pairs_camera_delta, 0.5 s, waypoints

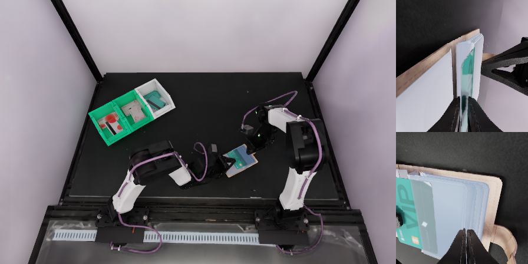R 225 88 1025, -31 64 70, 80 -23 56, 0. L 149 128 1007, 83 -19 53, 31 -62 -72, 6. Camera 956, -2 -51 -86

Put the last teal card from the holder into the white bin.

R: position x=+6 y=+3 z=+9 rotation rx=+0.1 ry=+2.4 rz=-2.0 | L: position x=-1 y=-5 z=-8 rotation rx=+1.1 ry=+2.0 rz=-1.2 grip=-1
